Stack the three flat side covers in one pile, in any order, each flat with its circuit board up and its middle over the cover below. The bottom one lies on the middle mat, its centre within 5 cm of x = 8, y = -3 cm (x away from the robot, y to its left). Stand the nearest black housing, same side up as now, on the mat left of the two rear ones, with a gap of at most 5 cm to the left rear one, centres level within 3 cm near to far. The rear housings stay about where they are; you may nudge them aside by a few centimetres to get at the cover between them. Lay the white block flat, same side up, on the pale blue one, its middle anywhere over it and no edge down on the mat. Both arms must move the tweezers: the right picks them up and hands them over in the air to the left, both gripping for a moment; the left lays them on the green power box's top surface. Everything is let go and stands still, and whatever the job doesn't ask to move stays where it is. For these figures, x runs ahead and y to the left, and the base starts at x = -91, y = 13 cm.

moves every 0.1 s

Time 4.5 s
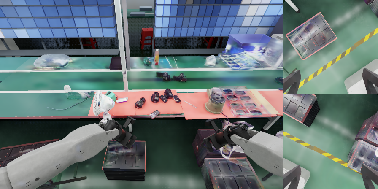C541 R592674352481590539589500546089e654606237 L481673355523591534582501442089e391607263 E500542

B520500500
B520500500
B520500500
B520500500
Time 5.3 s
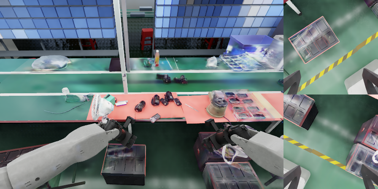C542 R593678357480590538589500546089e656611242 L482677359523591534582500443089e393612266 E500542

B520499500
B520499500
B520499500
B520499500
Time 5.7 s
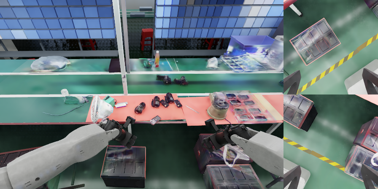C541 R592674355480590539589500546089e654607240 L480673358523591534582500443089e391607265 E500542

B519499500
B519499500
L500502500 B519499500
L500502500 B519499500
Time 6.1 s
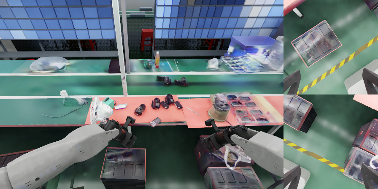C541 R588676352481590539589500545089e649609237 L477675357524591534581500442089e386610265 E500542

L500502500 B520499500
L500502500 B520499500
B520499500
B519499500
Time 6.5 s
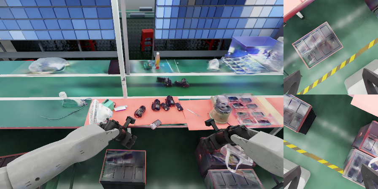C541 R592676354480590538589500547089e656609240 L481675357523591534582500443089e392609263 E500542

B519499500
B519499500
B519499500
B520499500
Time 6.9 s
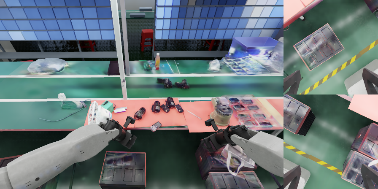C541 R591675353480590539589500546089e654607238 L480674356523591534582500442089e390608264 E500542

L500502500 B520499500
B520498500
B520498500
B519498500
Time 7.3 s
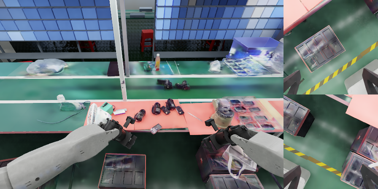C542 R590676350481590539589500546089e652609236 L479675354523591534582500442089e389610262 E500542

B519499500
B519499500
B519499500
B520499500
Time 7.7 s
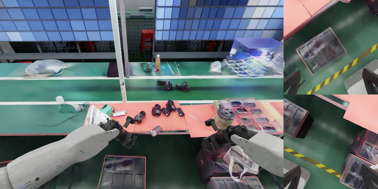C541 R591677353481590539589500545089e653610238 L480676357523591534581500442089e390611265 E500542

B520499500
B520499500
L499502499 B520499500
B519499500
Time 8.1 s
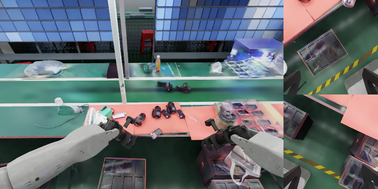C541 R588677352480590539589500546089e651610238 L477676356523591534582500442089e387611263 E500542

L499502500 B519499500
L500502500 B519499500
L499502500 B519499500
B520499500
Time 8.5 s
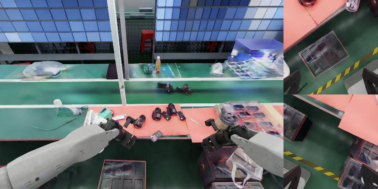C541 R591678352481590539589500546089e653611237 L480677356523591534582500442089e389611263 E500542

B520498500
B520498500
B520498500
B519499500
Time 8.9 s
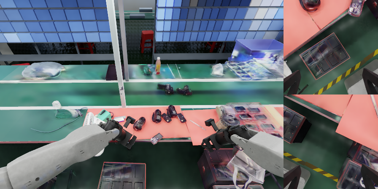C541 R591675355481590539589500546089e653608241 L480674359523591534582500442089e389609267 E500542

B519499500
B519499500
B519499500
B520499500
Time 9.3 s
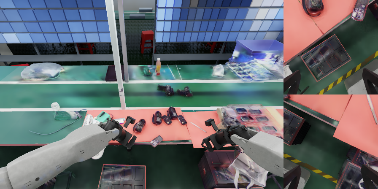C540 R589672359481590539590500544089e650605243 L478671364524591533581500441089e386606273 E500542

B520499500
B520499500
B520499500
B519499500
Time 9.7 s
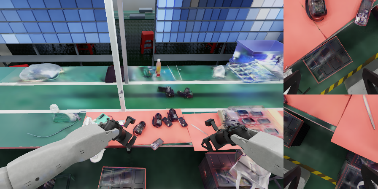C540 R592670358480590538588500547089e656603244 L481670360523591534582500443089e392604266 E500542

B519499500
B519499500
B519499500
L501502500 B520498500
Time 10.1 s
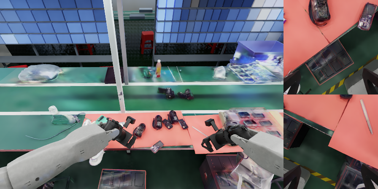C540 R590673355481590539589500546089e652606240 L479672359523591534582500442089e389607266 E500542

L500502500 B520498500
B520498500
B520499500
B519499500
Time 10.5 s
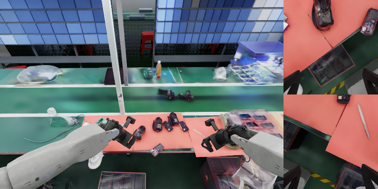C541 R590674354480590539589500546089e653607240 L479673357523591534582500443089e390608264 E500542

B519499500
B519499500
B519499500
B519499500
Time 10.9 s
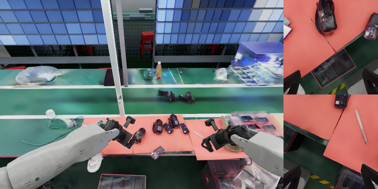C541 R597675354481590539589500545089e659607239 L486674358524591534581500442089e395608266 E500542

B520499500
B520499500
B520499500
B520499500
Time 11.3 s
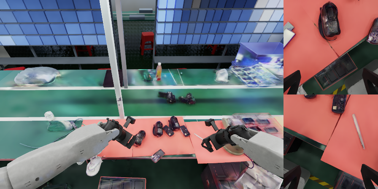C541 R592674351480590539589500546089e655606236 L481673354523591534582500443089e391607261 E500542

B519499500
L501502500 B519499500
B519498500
B519498500
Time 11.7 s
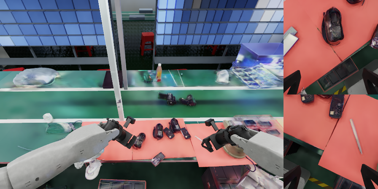C541 R593676352480590539589500546089e655609238 L481675356523591534582500442089e392609263 E500542

B520498500
L500502500 B520499500
B520499500
B520499500
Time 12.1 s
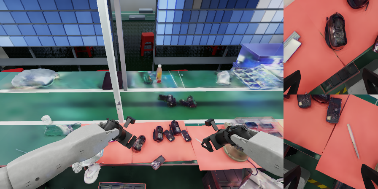C541 R588677352481590539589500545089e649610237 L477676356524591534581500442089e386611264 E500542

B519499500
B519499500
B519499500
B514499500
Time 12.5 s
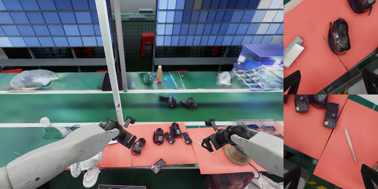C540 R588678355480590539589500546089e651610240 L477677358523591534582500442089e387611265 E500542

B510499500
B505499500
hold
L500502500
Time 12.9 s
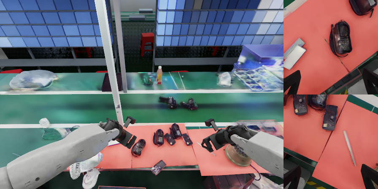C541 R590677353480590539589500546089e653610239 L479677356523591534582500443089e390611263 E500542

hold
R489506505500499500473 L509509504498498501500
R478510510500498500473 L519516508497496502500
R459517518500496500485e478514531 L534530510495495502500
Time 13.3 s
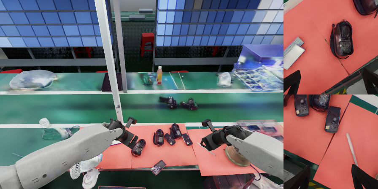C541 R585681354480590538588499548061e649613242 L482681358519593532585501447089e394613266 E500542

R447519525500495500500e471515540 L541536512494495502500e543516531
R441519533500494500500e463517548 L533539508495497502500e535509527
R434516539501494501500e455518550 L521535508498498501500
R437520536501494501500 L507523509
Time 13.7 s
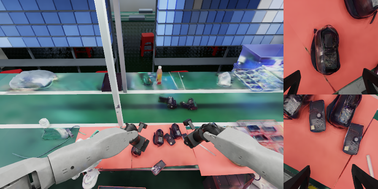C541 R565690364478591535584499554061e637619257 L494695360517595527586499450089e406617275 E500542

R444527530501495500500 L499518506e503494511
R465533519 L499512501e498487513
R479536509e479504519 L500501503
R495530503e493498513 L498493510
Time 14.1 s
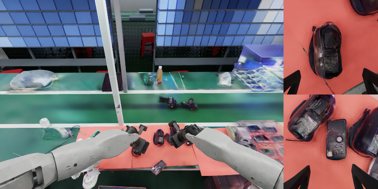C541 R550704368476591533581500558061e625623266 L494700359516595526587499450089e407615278 E500542

R505517505 L498496506
R504500511 L498501501e497489509
R501499506 L499503500e497490509
L498499504
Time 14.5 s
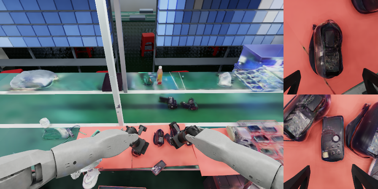C541 R552706370477591534582499557061e624622268 L494700359516595526587499450089e406612280 E500542

L499495508
L500503498
L500506495
L499506496
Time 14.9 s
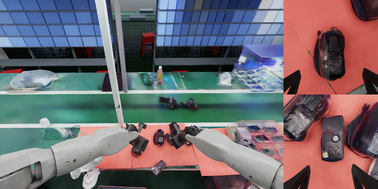C541 R552706371477591534582499557061e624622268 L494698361516595527587500450089e406612280 E500542

L500502500
hold
hold
L500502500
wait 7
L500502500
hold
hold
hold
hold
hold
hold
R501508500 L499513502500499500500
R502513500 L498525504500498500500
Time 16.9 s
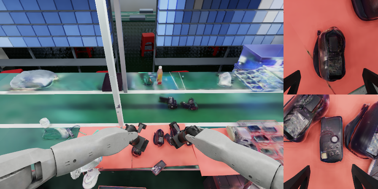C541 R552707371477591535582499557061e624622268 L493700362516595528587499452089e407612280 E500542

R502519499 L497533503
R501522499e496501505 L502535498e513507505
R500522499e495500506 L505533496e513506506
R500518500 L505527499
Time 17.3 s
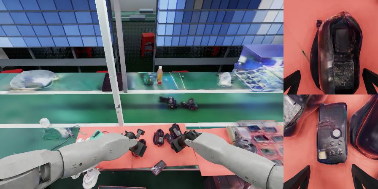C541 R553716370478591534582498557061e622623269 L491714361515595527588500452089e410614281 E500542

R497509506 L505516504
R495507507 L502512503
R493505507 L502510499
R492503507 L502510498
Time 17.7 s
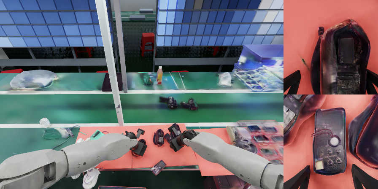C541 R552718373477591535582499557061e619623271 L491717363515595528588500453089e413615282 E500542

R493501507 L503506498
R495500506e497495510 L503502498
R497501503500500501460e500495507 L503501499499500500460
R500499504500500501460 L502502499499500500460
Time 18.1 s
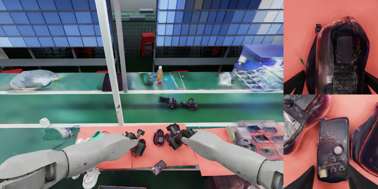C541 R550717374477591535582499558044e618622273 L492717363515595528588500453074e413615282 E500542

R500500500500500500500 L500500500 B500500500
R500500500500500500508 L500500500500500500504
R499501499500500500508
R499501499500500501507 L500502499
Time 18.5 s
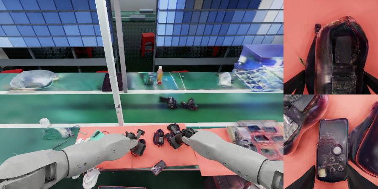C541 R550716375477591535582499557046e618622273 L492717363515595528588500453074e413615282 E500542

R500502499
R500502499 L502502500
R499502499 L501502500
R500503499 L500502500
R500502499
R500502499500500500460 L500502500500500500460
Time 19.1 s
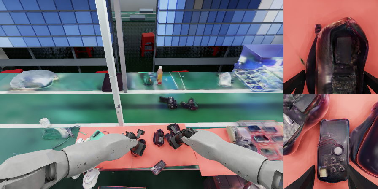C541 R550716374476591535582499557043e618622273 L492717363515595527588500453074e413615282 E500542

R500502500500500500460 L500502500500500500460
R500502500500500500460 L500501500500500500460
R500502499500500500460 L500501500500500500460
R500502500500500500460 L500502500500500500460
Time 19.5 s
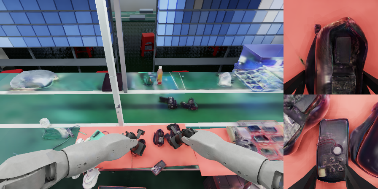C541 R550716374476591535582499558040e619622273 L492717363515595527588500453072e413615282 E500542

R502493493500501500490 L503493506500497500490
R503484486500502500490 L507485511500493500490
R508489465499505500490 L516490524500485500490
R514501449499507500490 L526498535501480499490
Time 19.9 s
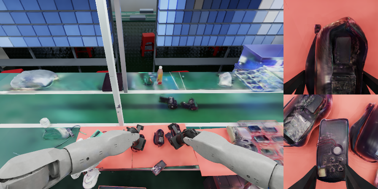C541 R550709369478590538585498553040e624622267 L492712371509595530595501468072e418617283 E500542

R513512442498506500490 L531505532500481499490
R512517444497505500490 L529508523499484499490
R508510463498504500490e517500481 L520508514499489499490
R504502480e513496492 L514505511500493499490
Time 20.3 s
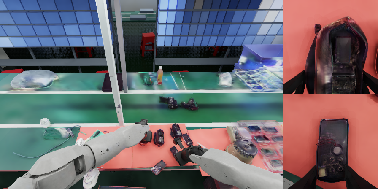C541 R555715348480592535588501547040e633624255 L502714379504595530599500487072e433621287 E500542

R502496497 L507503505501497499490e509500505
R501495504 L501502503e501498504
R501499504 L497501502
R499499503 L497500503
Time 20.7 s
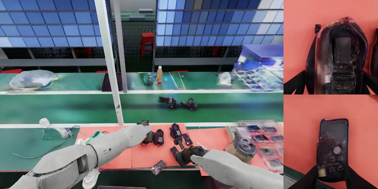C541 R555714348480591536588500547040e634623255 L503715379504595530599499489072e435621288 E500542

R499500502 L499500503
R500500502 L499500503
hold
hold
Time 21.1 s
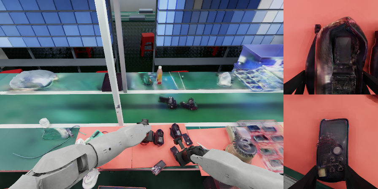C541 R555714348480591536588500547040e634623255 L503714380504595531599499489072e435621288 E500542

hold
L500502500
L500502500
L500502499
L500502499
L500502500
L500503500
L501502499
hold
L500502500
L500502500
L501502500
L500502500
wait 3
L500502500
R499506501500499500490 L499507499
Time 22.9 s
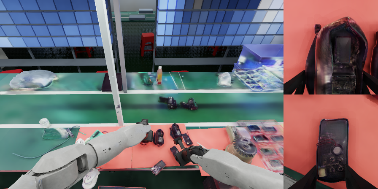C541 R555713348480591536588500547040e634623255 L503714380504595531599499489072e435621288 E500542

R499511500500497499490 L498511499
R500511500 L497512499
R500510500 L498510499
R500506501500500500524 L502506499499500500515
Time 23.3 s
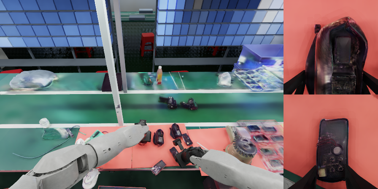C541 R555716348480591536587499549041e634623256 L500717381503595531600500490072e435621288 E500542

R500504501500500500524e501498504 L503504499499500500515
R500503500500500500522e501498504 L505502499500500500514
R501501501500500500506 L503503498
R501501502 L501503499
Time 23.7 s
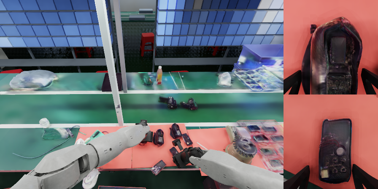C541 R554717348480591536587499550063e633622257 L501717381503595531600500490086e436621288 E500542

R502502501 L500503499
R501503500 L501503499
R501492499 L500490499
R501480500 L501477499
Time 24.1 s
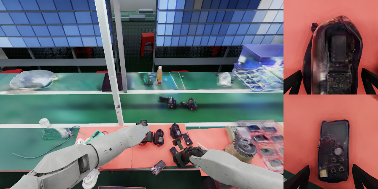C541 R554715348480591536587500549063e634621257 L502715380503595531600501490086e435620288 E500542

R507469510500501500513 L494463499498507500474
R513465522501503500513 L481458501498513501473
R524477539501507500508 L462471504498520504485
R533492549501510500500 L451488504497525505500
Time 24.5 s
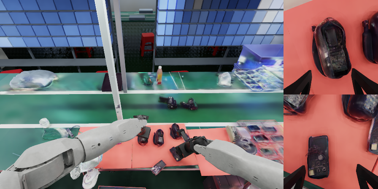C541 R561704359482591538590499544075e636617259 L498703378509596526594500466058e424612290 E500542

R535503549500510499500e491494521 L447499500496527506500e467462512
R527503544499508500500e489494523 L450499499496527506500e472462512
R519499538500506501500 L451494502496529506500
R515496534501506501500 L451490506497530506500
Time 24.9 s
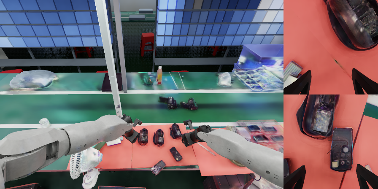C541 R573704375487591539594499533075e633615266 L481706374510598514575502434059e414600293 E500542

R510500521500504500500 L450489506497531506500
R506503513 L449491504496532506500e484475504
R500503506 L451493503496531505500e485489497
R498503501e501494506 L449499501496530505500
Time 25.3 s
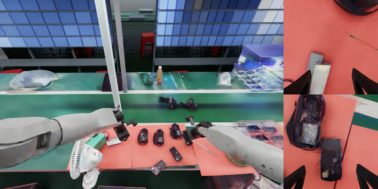C541 R575704379488591539595499531075e631615269 L467702375509599506542502409059e410592296 E500542

R498503499e503493506 L457514496495524505500
R500498503 L467524498497515504500
R502496506 L486524499499506501500e505523493
R502499502 L498521497e506525491
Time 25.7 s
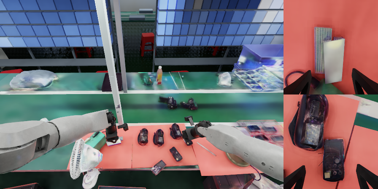C541 R575703380487591540595500531075e631613271 L454708376505600502525501403059e409594294 E500542

R500503498 L506515494
R500504498e502497503 L502510495
R500503500e502497503 L499503500
R500499502 L498500502
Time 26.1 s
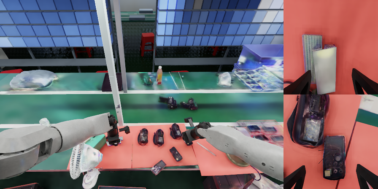C541 R575705379488591539595500531075e632612271 L456712373506600500525499403059e410598292 E500542

R500498503 L498500502
L498500502
R500504499 L499500502
R500503498
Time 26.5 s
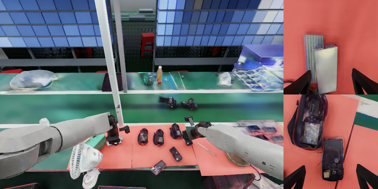C541 R575704379488591539595500531075e632612271 L456712373505600501524499403059e410598292 E500542

R499502499
L500502500
L500502500
R500502500 L499502500
R500502500 L500502500
R499502500 L500502500
R499502500 L500502499
R500502500 L500502499
L500502500
R500502500 L500502500
R499502500 L500502499
L500502500
L500502500
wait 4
R501512503 L497508501
R501523506501501500500 L495513503500499500500
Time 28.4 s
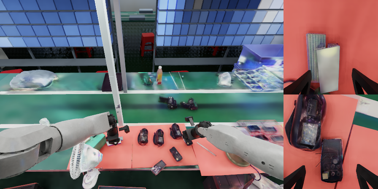C541 R576706380488591540595500530075e631612272 L454712375505600501525500403059e411599292 E500542

R500529505 L495515502
R496528501 L500515498e506524490
R496523498 L502512498e505525488
R499518497 L501515495
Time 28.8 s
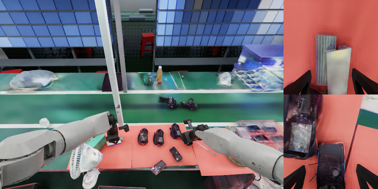C541 R575714382488591540595500530075e626615273 L454714377506600503525501403059e413604291 E500542

R499511499 L498517491
R500509500 L499512495
R501505500500500500488 L502505498500500500494e502513493
R500503499500499500488 L502503499501500500494e500514491
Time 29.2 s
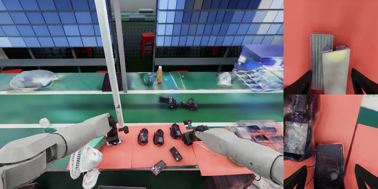C541 R576716382488591541596499530067e625616274 L454716377505600503525501403055e414607289 E500542

R499502498500499500460 L500506494499499500460
R500502498500500500460 L499508492498500500460
R500502499500500500460 L500504497499500500462
R500503499500500500460 L500503499500500500467
